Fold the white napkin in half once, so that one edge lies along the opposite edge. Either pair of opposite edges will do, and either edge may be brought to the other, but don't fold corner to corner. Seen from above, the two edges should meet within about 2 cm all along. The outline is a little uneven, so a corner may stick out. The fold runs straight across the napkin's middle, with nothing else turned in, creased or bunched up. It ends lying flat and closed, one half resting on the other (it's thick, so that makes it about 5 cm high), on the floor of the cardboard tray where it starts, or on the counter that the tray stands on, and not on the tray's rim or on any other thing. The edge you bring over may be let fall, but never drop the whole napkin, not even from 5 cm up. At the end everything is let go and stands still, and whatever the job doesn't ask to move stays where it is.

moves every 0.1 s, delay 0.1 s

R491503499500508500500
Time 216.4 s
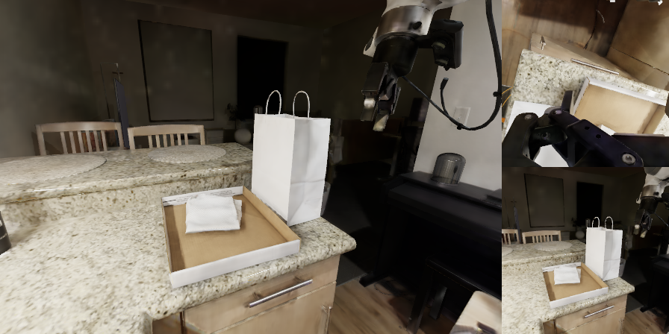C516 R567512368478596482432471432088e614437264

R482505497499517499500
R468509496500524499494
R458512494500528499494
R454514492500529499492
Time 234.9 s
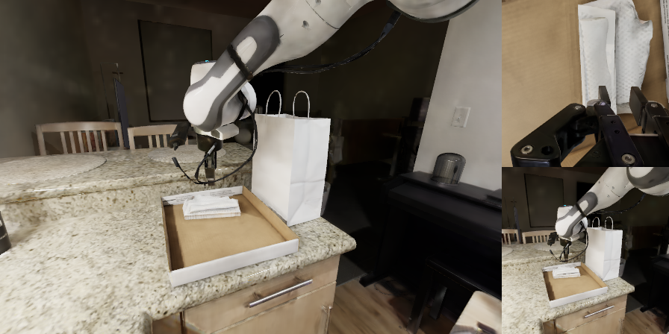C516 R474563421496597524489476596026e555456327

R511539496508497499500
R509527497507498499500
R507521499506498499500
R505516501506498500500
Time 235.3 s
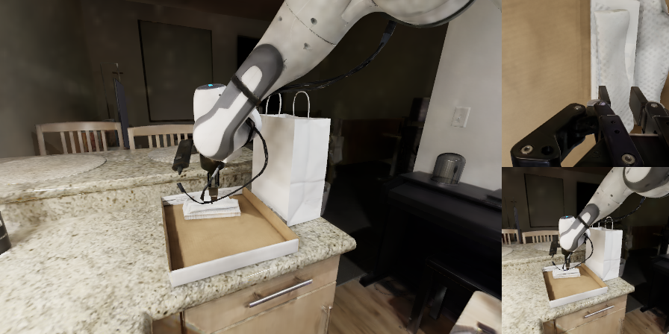C516 R476575420495596529488471595026e553457328

R505515502505498500500
R505514502505498499500
R505512501504498499500
R504511501504498499500
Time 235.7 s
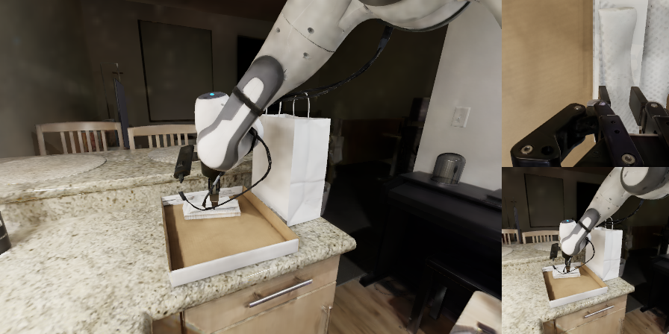C516 R477579420494595531487468594026e552459329

R503510501504498499500e491502495
R504510501504498499500e491502494
R503511501504498499500
R503509499503498500500
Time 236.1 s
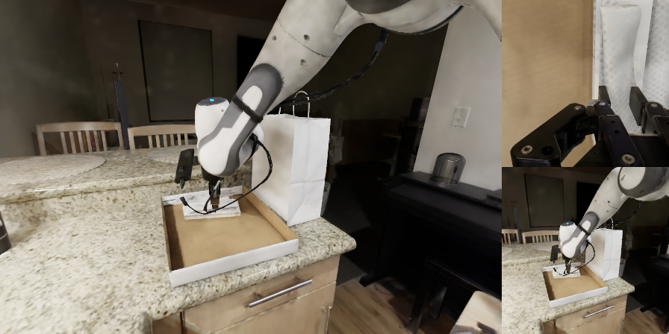C516 R477582421495594533486466593026e550460329

R503506499502499500474
R504503499502499500474
R504502499502499500477
R504502498502499500486
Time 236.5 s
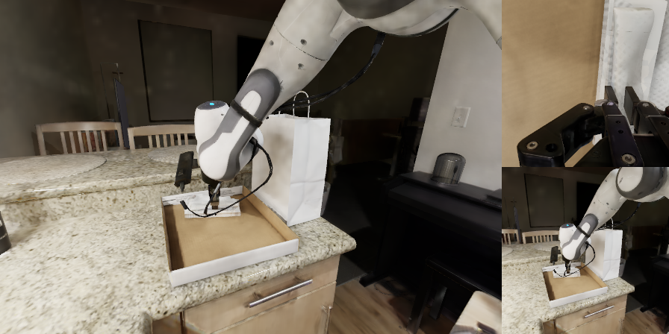C516 R476583421494594534486465593011e549461329

R505502498502499500491
R505502497501500499491
R505501497501500499491
R505501497
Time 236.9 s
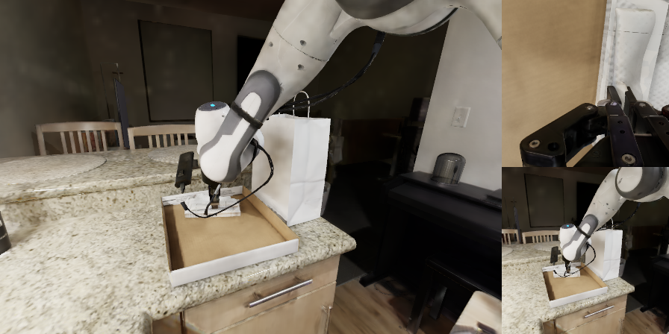C516 R476583422494593535485464592009e548461328

R505501498
R504500498
R504500498
R503500499
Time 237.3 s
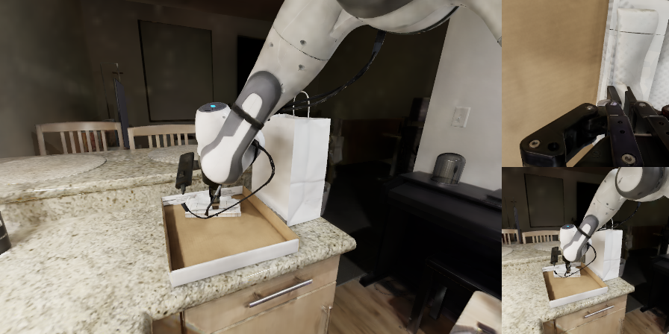C516 R477584421494593536485463592009e548461328

hold
hold
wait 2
R500491501496500499491
R500482501492500499491
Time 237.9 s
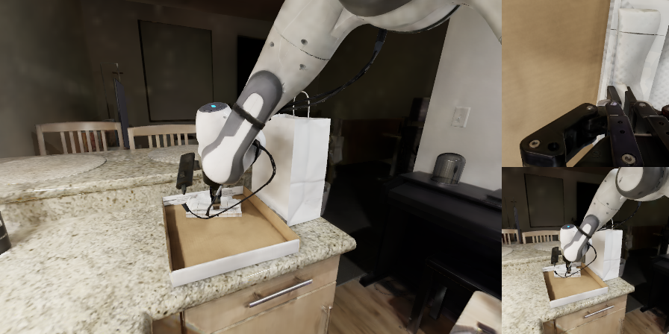C516 R477584421494593536485464592009e549460328

R498471507487500498491
R494462514483499498491
R488461526482498499491
R484466531482497500491
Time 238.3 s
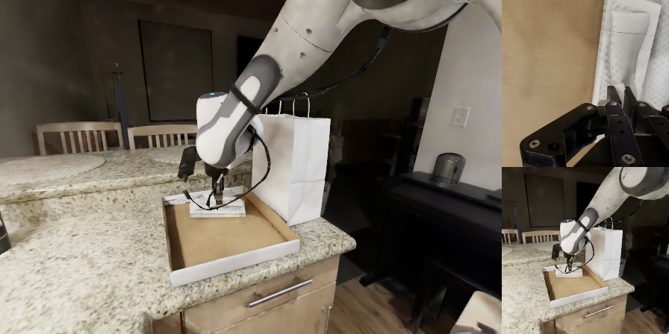C516 R480578422499597526487474596009e552459329

R482479527486497501491
R479494528486497502491
R478504527487497502491
R477507527487496503491
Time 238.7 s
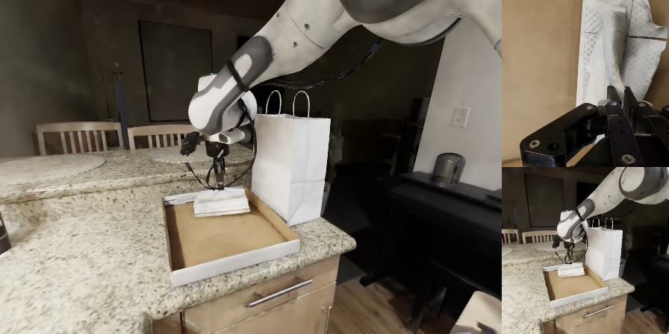C516 R481569428503599514487486598009e553463334

R478507526489496504491
R479505521491497505491
R480504517492497505491
R481503514492497505491
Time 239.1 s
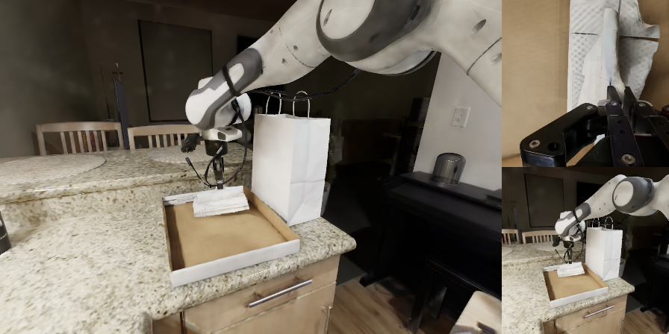C516 R479571434504600507487494599009e550472340

R481503513492497505491
R482504513492497505491
R483505514492497505491
R483505512493497505491
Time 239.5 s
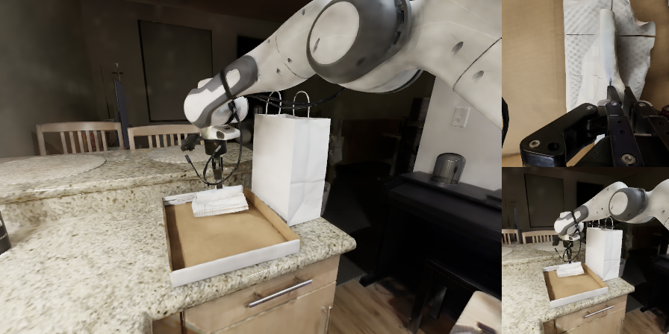C516 R479572436505600502487499599009e548479343

R484504509494497506491
R484503506496496506491
R485501503496496506491
R486500501496496506491
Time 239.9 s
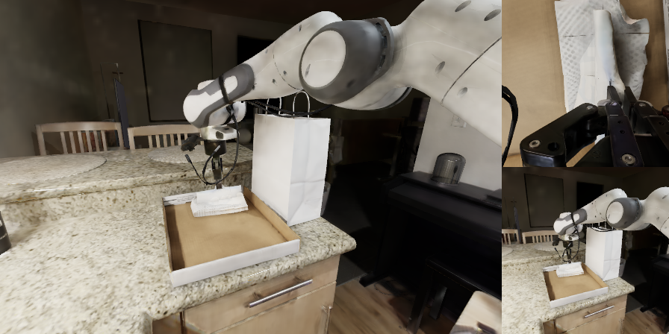C516 R478573439506600500487501599009e547486345

R487499500496497506491
R489498503497497505491
R490496505499498505491
R492495506500499503491
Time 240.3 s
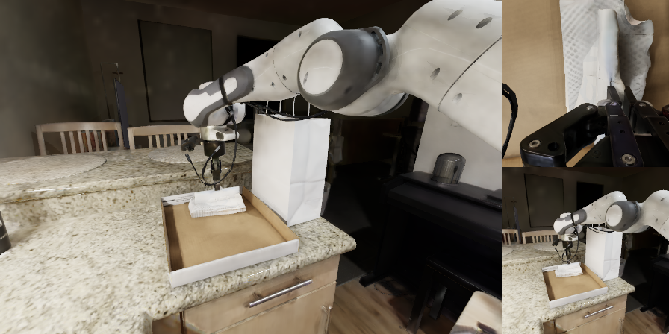C516 R476574438503600496484504599009e547488346

R495495504
R497496502
R500496501
R501497500
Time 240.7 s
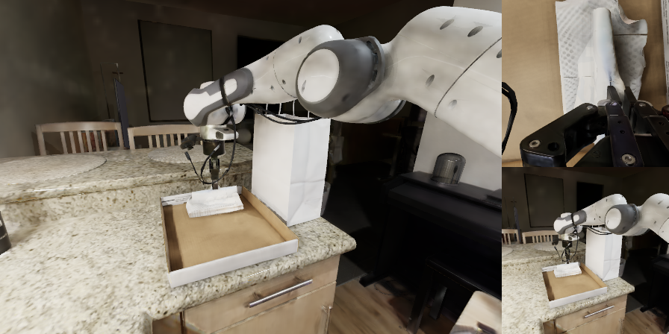C516 R474574439500600496484504599009e547491347

R502497500
R502498499
R502498499
R502499499
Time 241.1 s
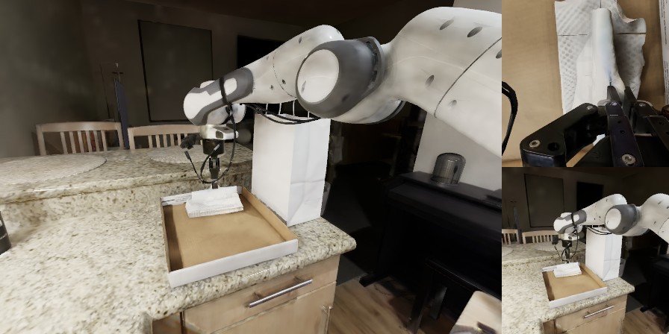C516 R474574439500600496484504599009e547491347

R502499499
R502499499
R502499500
R502499500
R503499500
R503499500
R502499500
R502499500
R502499499
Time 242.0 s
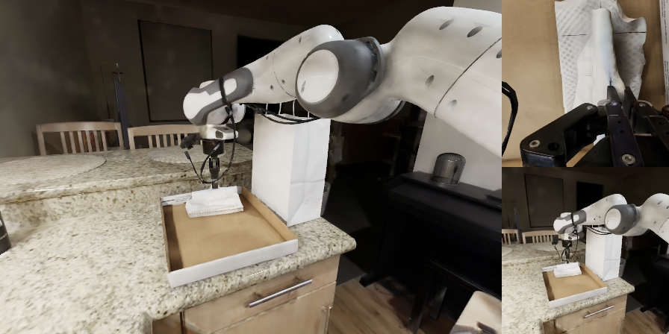C516 R474573439500600496483504599009e546491347

hold
hold
hold
hold
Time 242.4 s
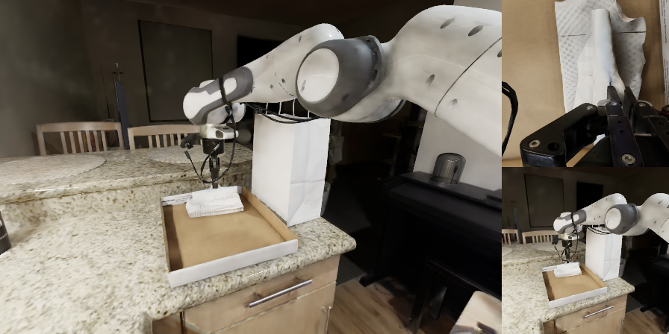C516 R474573439501600496483504599009e546491347

hold
hold
hold
hold
